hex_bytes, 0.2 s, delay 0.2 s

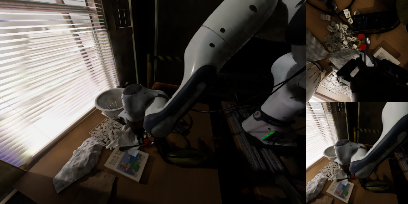R -66 531 300, 1 100 1, 28 1 -96, 36. Camera 596, 0 64 77, 100 -1 0

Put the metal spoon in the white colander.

8057FE863803808803B78
